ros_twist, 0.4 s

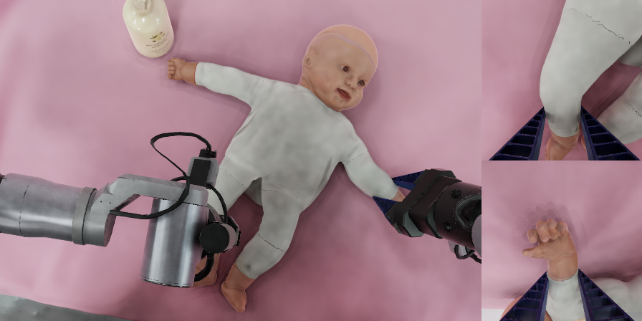R 353 -214 30, 17 41 -90, -85 53 8, 40. L 228 65 33, 11 -8 -99, 5 -100 8, 46. Camera 191 2 1034, 16 3 -99, 20 -98 0

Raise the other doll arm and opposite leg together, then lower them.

right_twist: {linear: {x: -0.001, y: 0.006, z: 0.035}, angular: {x: -0.26, y: 0.20, z: -0.02}}
right_gripper: {position: 0.029}
left_twist: {linear: {x: -0.003, y: 0.000, z: 0.052}, angular: {x: 0.03, y: 0.15, z: 0.00}}
left_gripper: {position: 0.030}
